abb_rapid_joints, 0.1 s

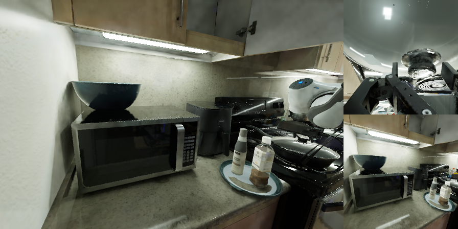R joints -17 9 -27 -129 -59 154 97, 424 -459 175, 3 -63 -78, 100 5 -1, 64. Camera 169 468 413, 85 -48 -21, -48 -88 5
MoveAbsJ [-16.9,9.2,-26.7,-129.1,-59.5,154.4,97.2], vmax, fine, tool0;
g_MoveTo 64.0;

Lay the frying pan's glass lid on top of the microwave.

MoveAbsJ [-16.8,10.5,-27.1,-128.2,-61.5,155.1,99.9], vmax, fine, tool0;
g_MoveTo 63.8;
